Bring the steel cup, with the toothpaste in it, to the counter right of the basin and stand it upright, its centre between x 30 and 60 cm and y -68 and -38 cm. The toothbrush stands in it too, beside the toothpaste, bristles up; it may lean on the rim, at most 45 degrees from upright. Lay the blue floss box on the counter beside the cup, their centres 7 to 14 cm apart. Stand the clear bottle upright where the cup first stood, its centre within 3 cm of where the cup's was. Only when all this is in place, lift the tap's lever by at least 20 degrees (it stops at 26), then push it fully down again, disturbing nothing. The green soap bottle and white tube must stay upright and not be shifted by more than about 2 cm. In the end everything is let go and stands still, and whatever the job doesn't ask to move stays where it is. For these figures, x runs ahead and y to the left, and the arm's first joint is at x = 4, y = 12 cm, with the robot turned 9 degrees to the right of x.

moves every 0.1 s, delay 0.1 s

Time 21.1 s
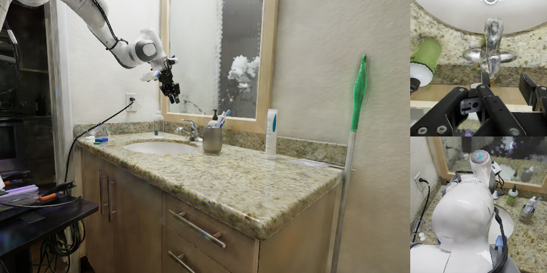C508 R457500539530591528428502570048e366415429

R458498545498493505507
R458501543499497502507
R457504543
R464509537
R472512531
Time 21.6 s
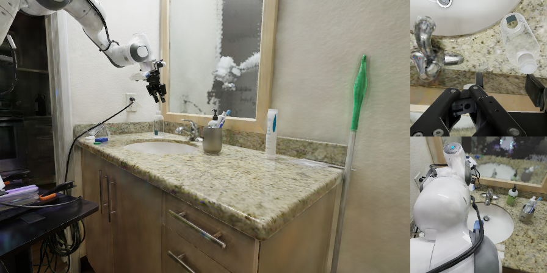C508 R433502562524593528424500565056e364419438

R488514519
R496514512
R502507504
R501501501
R499498500
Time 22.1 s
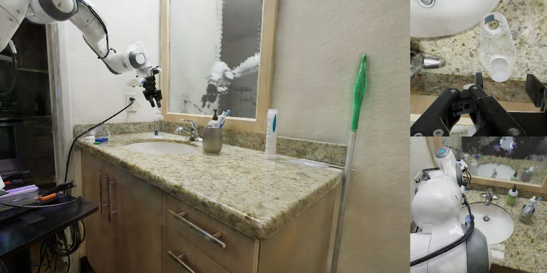C508 R429507567524593528424500565056e364423443

hold
hold
hold
R502506502
R505513505
R507520508
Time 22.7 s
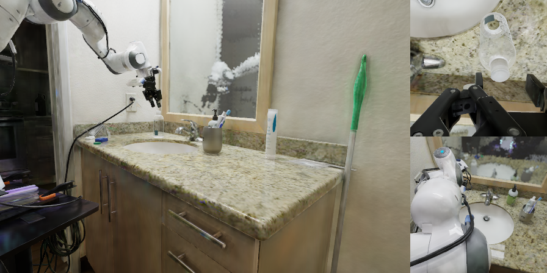C508 R430509568524593528424500565056e365424444

R507522509
R505516507
R503510505
R502503503501500500460
R501501502501500500460
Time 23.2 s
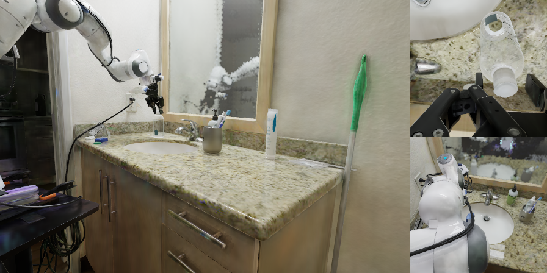C508 R432517571524593528424500565053e367428448

R500500501500500500460
R500500500500500500460
R500500501500500500467
R500500501500500500474
R500500501500500500474
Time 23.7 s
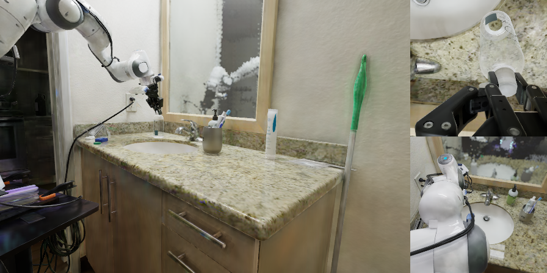C508 R432517571524593528424500565026e367428448

R499490500500500500474
R498481500500499500490
R489473499500496500490
R480474498500494501490
R469486497500493501490
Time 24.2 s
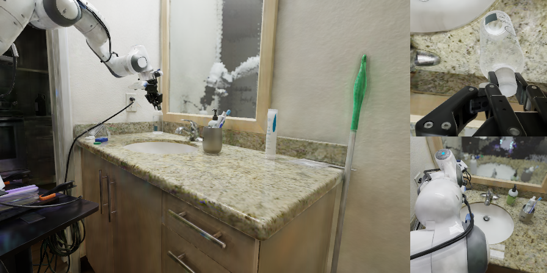C508 R428508571523593529421500561026e365425445

R463494496500491500490
R465507496501492500490
R471513497501493500490
R485519497500496500490
R492519499
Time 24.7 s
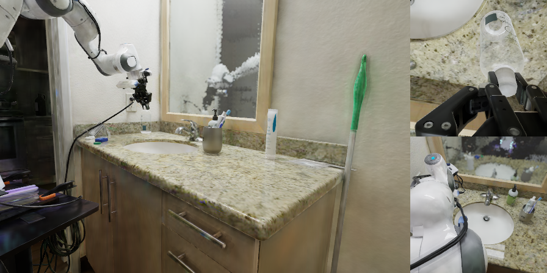C508 R412512569519593532414500551026e361420442

R498514500
R500509501
R501502501501499500530
R500501499500499500530
R500500499500499500530
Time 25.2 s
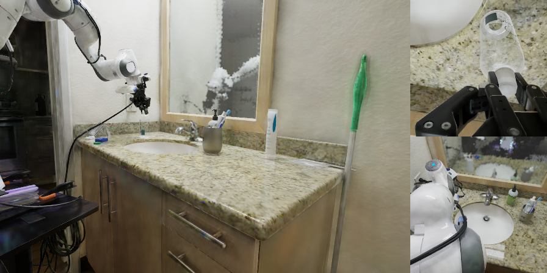C508 R412517570519593532414500550035e361421443

R499500499500500500521
R499500500500500500512
hold
hold
hold
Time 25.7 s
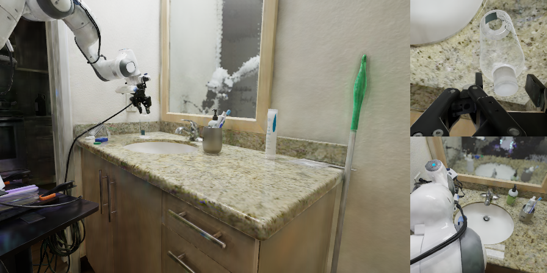C508 R412517570519593532413500550056e360420442

hold
R498491496
R496481493
R490481486
R484488482499499501500
R474503473496496502500
R467508466493493503500
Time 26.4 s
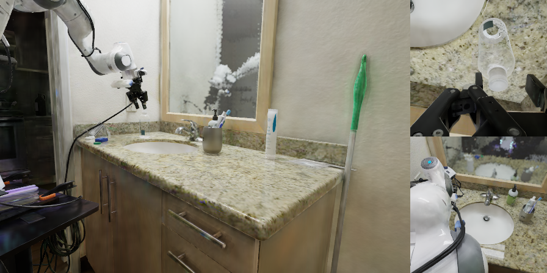C508 R405511562518594530412501548056e356415435

R460514458490491505500
R458516457489490505500
R459522458488489505500
R460524459488489505500
R461527461489490505505
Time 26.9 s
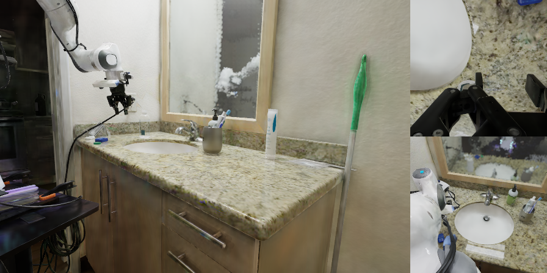C508 R384521539506599511404502529056e350409427

R462528462490490505505
R468530469493493504500
R476530476496496502500
R487524488
R494519495
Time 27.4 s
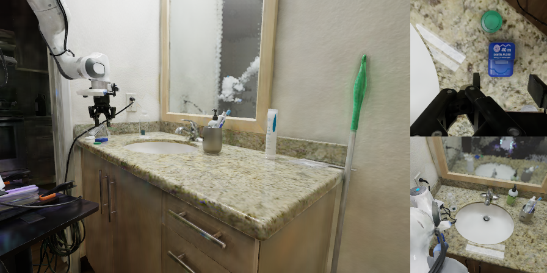C508 R369536523500600500402500518061e348408425

R500508501
R501503501
hold
hold
hold
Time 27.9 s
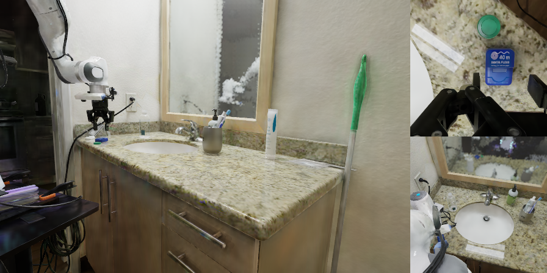C508 R369538523500600500402500518061e348409427

hold
R499509501
R499518502500499500500
R500526502
R501526501
R501518501
R500513501
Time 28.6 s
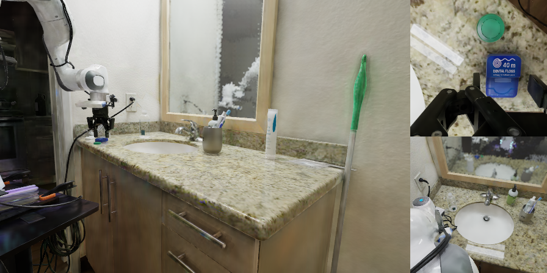C508 R368549524500600500401500517061e351411431

R500506501500500500460
R500502501500500500460
R500500501500500500460
R500500500500500500460
R501500499500500500460
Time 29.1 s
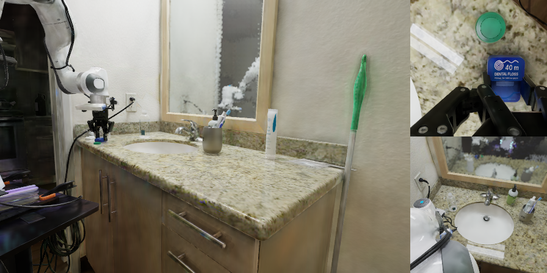C508 R368550524500600500401500517040e352412433

R501500499500500500460
R500500500500500500460
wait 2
R503490499
R506479498
R524471494
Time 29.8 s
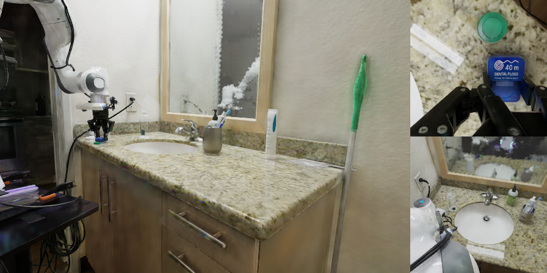C508 R370547524500600500401501517040e352411431

R537472490
R553480485500504501490
R557484482500508501490
R558488480500510501490
R558490480500511500490
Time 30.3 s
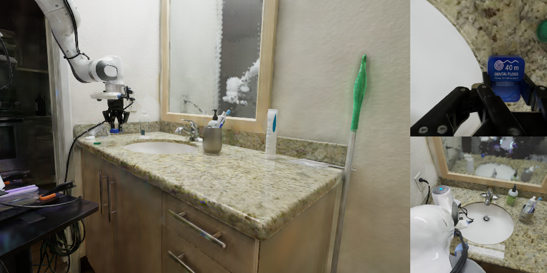C508 R397536515500600500404500528040e354408424

R557493478500511500490
R557495477500512500490
R557497476500513501490
R557497476501513501490
R556499475501513500490
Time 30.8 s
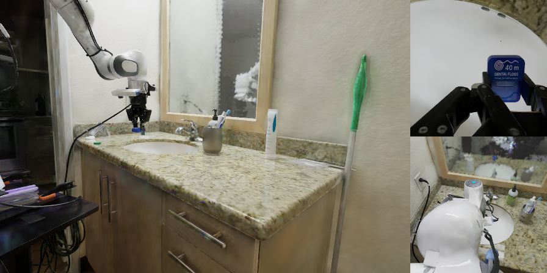C508 R428533502500600500414500550040e361410422

R556500473500513500490
R555502472500513501490
R556502472500513501490
R555503469500511500490
R553505469500510500490
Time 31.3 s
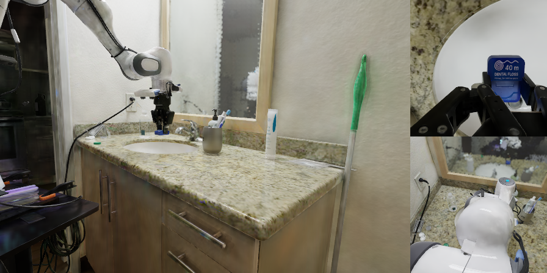C508 R459534485500600500428500570040e372415422

R552508468500510501490
R553510467500509501490
R549515468501504500490
R545519469
R532524478
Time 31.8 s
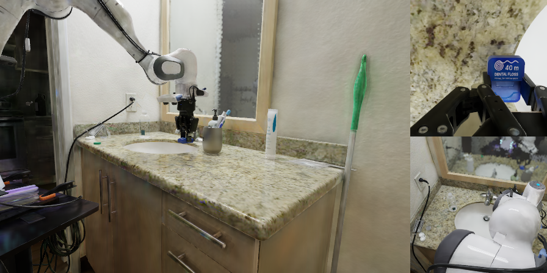C508 R485542466500600500437500578040e385423423

R522526487
R508520498
R503513501
R501504501500500500522
R501501501500500500522
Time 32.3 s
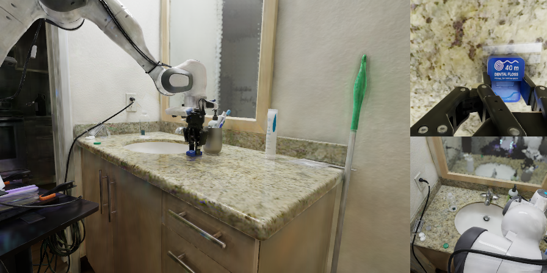C508 R490551463500600500437500578040e391429424

R501500501500500500522
R501500501500500500514
R501500501500500500505
hold
hold
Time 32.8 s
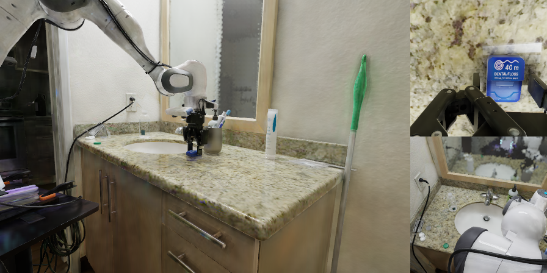C508 R490551463500600500437500577062e391429423

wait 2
R500489501
R500477501
R495462511502500499500
R490457520503500497500
R483460535505499494500
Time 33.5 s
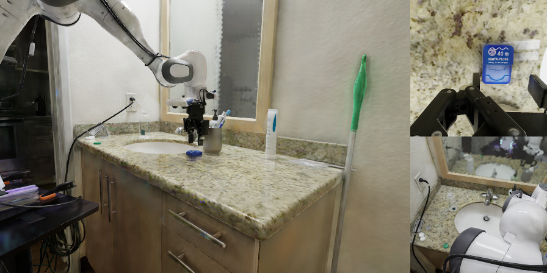C508 R490537468502600502437500577062e386424422

R480465543506499492500
R479470548508499491500
R479473548508498490500
R480475549509498490500
R479477551509499490500
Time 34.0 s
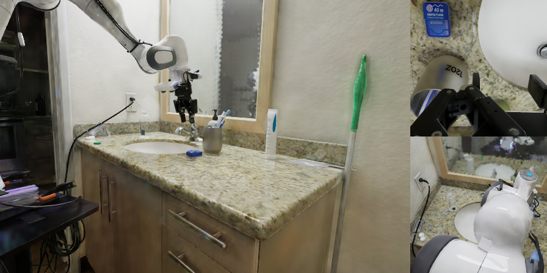C508 R479520494519597517434500575062e374416423

R480479552508499490492
R480481552508499490492
R481483553507499492492
R482485553506499492500
R487490548504500495500
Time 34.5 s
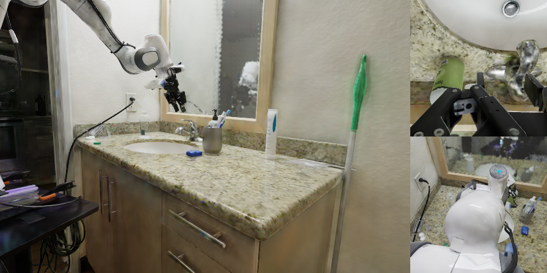C508 R468509523533589531432500573051e368414426

R490496542502500497500
R500503526
R503507516
R503506505
R502501502
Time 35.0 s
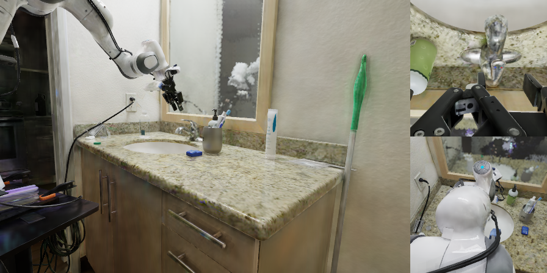C508 R465511537535588533432500573051e368418433

R500498500
hold
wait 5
R502509502504500496500
R505519504507500493500
R510532509507500492500
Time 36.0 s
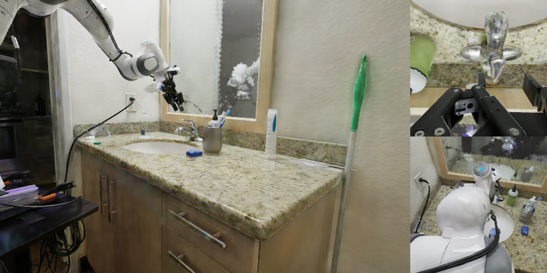C508 R466513538540584537432500573051e369420435

R516535514505500494500
R516524515503500497500
R512516511
R506504505500500500460
R501501502500500500460
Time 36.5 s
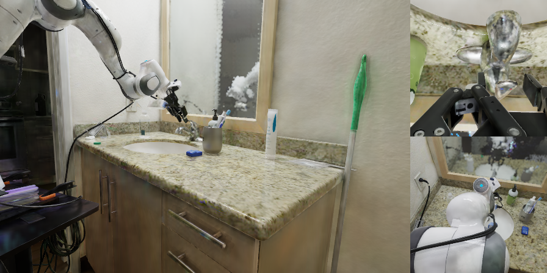C508 R472525543544580541432500573048e374427441

R500500501500500500460
R500500500500500500462
R501500500500500500472
R501500500500500500475
R501500500500500500475
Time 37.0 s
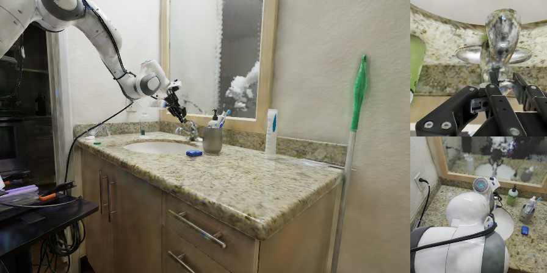C508 R472525543544580541432500573025e374427441

R502498501498500503475
R503496502495500506490
R504493503494500508490
R505493504494500507490
R505493504494500507490
R505493504493500507490
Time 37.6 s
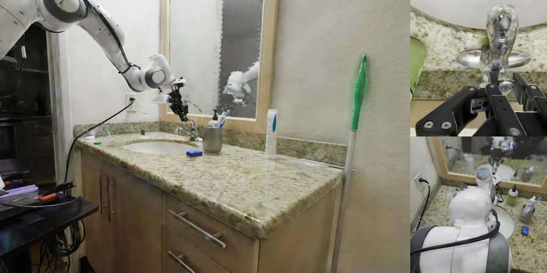C508 R473523544534589531432500573025e377429442

R506493505493500508490
R506494505494500508490
R506494505494500508490
R506494505494500507490
R506495505494500506490
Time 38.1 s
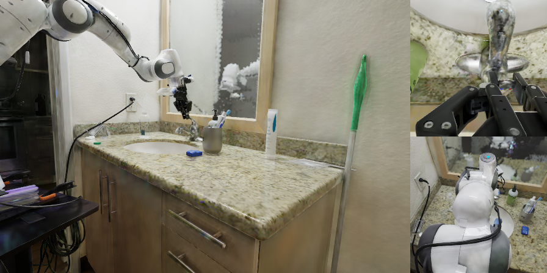C508 R475520546521596520432500573025e381436445

R505496505495500505490
R504498503498500502490
R503499502
R502500501
R502500501
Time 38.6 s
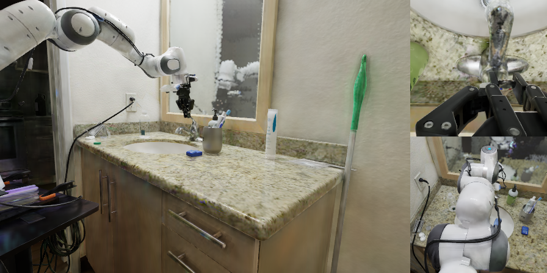C508 R476519546517597515432500573025e384442448

R502500501
R502500501
hold
hold
hold
R499503499502501498490
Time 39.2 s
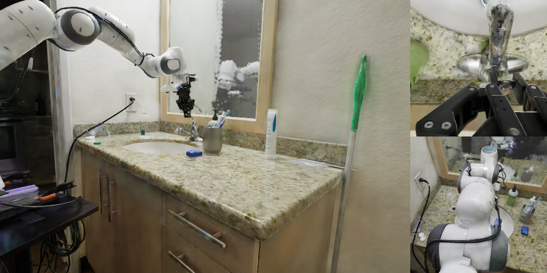C508 R476519547517597516432500573025e383440447

R497504497505501495490
R495507495507500493490
R493508494506500493490
R493509494505500493490
R494509494505500493490
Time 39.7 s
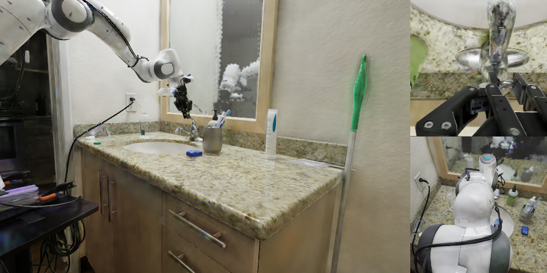C508 R475520546528592527432500573025e379432443

R494509494506500493490
R494509494506500493490
R495510495505500493490
R495509495505500494490
R496508496504500495490
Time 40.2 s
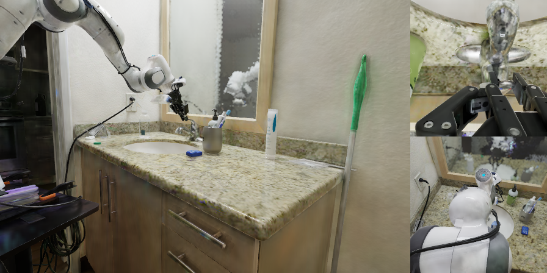C508 R473523544540583538432500573025e376428441

R497507496503500496490
R497506497501500497490
R498506497501500498490
R498505497501501498490
R498505498502501498490
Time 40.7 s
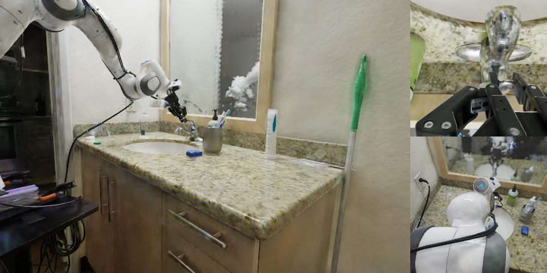C508 R472525543545578542432500573025e374427441

R499504498
R499503498
R500502499499500501525
R500502499499500501525
R500502499499500501525
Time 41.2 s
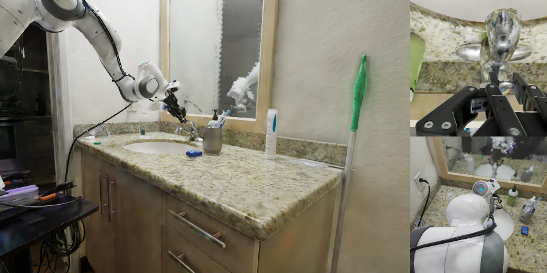C508 R472526543546577543432500573033e374427442

R500501500499500500517
R500500500499500500508
hold
hold
hold
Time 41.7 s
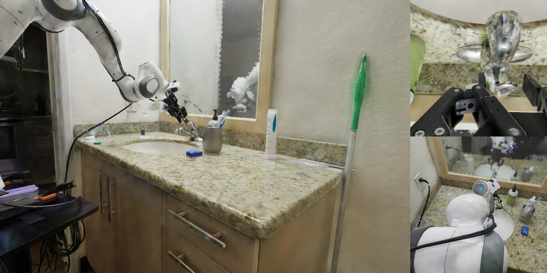C508 R472526543546578543432500573050e373426441

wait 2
R495491496
R489483491
R481468483496500505516
R477460479492500509516
R479456481491500511529
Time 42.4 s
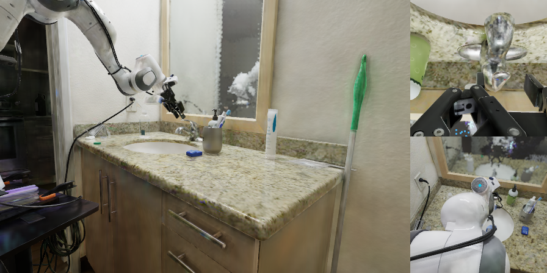C508 R466514537542583538432500573063e369420436

R481462484491500510519
R488478490494500507522
R493484494497500504516
R496495497499499502507
R497499499
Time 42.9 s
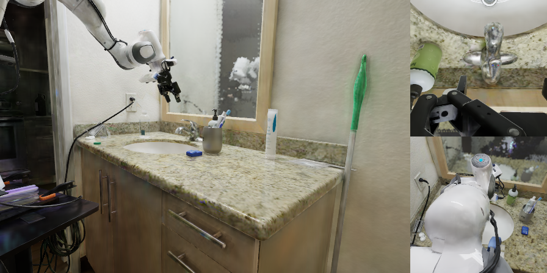C508 R460501531532590529432500574088e364413428

hold
hold
hold
hold
hold
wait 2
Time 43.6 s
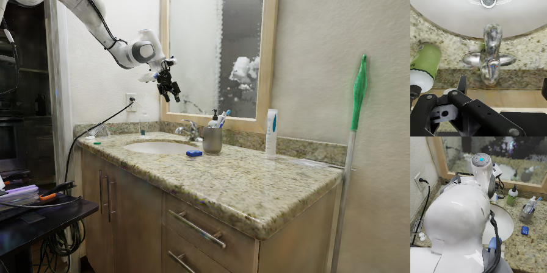C508 R460502532532590530432500573088e363413427

hold
hold
hold
hold
hold
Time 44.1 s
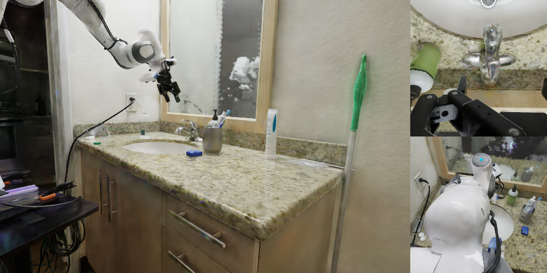C508 R460502532532590530432500573088e363413427

hold
hold
hold
hold
hold
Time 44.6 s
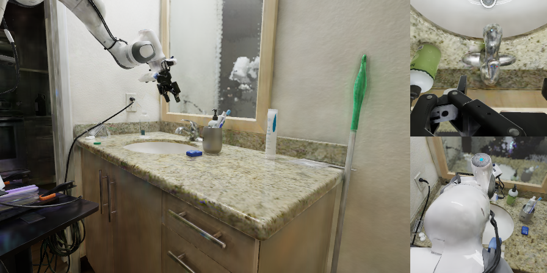C508 R460502532532590530432500573088e363413427

done
